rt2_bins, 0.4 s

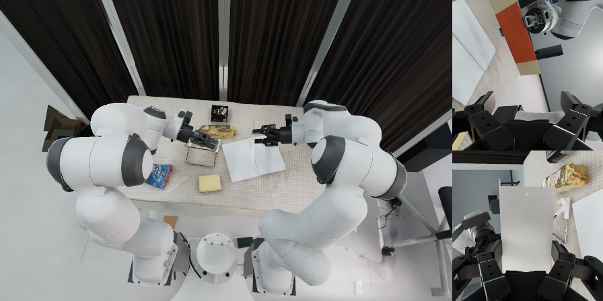R 469 -145 184, 2 96 -27, -7 -27 -96, 64. L 387 29 233, -19 -94 -28, -28 -22 94, 85. Camera -122 -34 1190, 45 1 -89, 7 -100 2

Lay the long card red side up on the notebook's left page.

0 116 151 140 161 121 134 94 132 109 121 109 150 147 0
